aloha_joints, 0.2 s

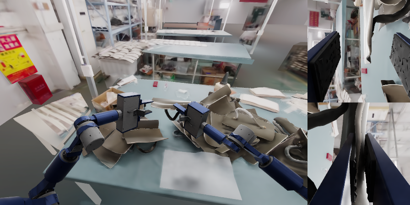R joints -64 57 50 -111 8 23 -55, 634 -122 328, 83 55 -5, 6 1 100, 5. L joints -109 -94 140 -120 2 66 67, 591 23 362, 69 -65 -33, -34 12 -93, 46. Torso joints 600. Base. Camera 114 2 753, 79 0 -61, 0 -100 1
[-1.911, -1.646, 2.451, -2.087, 0.029, 1.147, 1.171, 0.53, -1.124, 0.991, 0.874, -1.935, 0.145, 0.406, -0.967, 0.06, 0.600, 0.000, 0.000, 0.000]

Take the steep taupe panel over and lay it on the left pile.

[-1.911, -1.646, 2.446, -2.072, 0.019, 1.127, 1.179, 0.47, -1.124, 0.991, 0.874, -1.935, 0.145, 0.406, -0.967, 0.00, 0.600, 0.000, 0.000, 0.000]
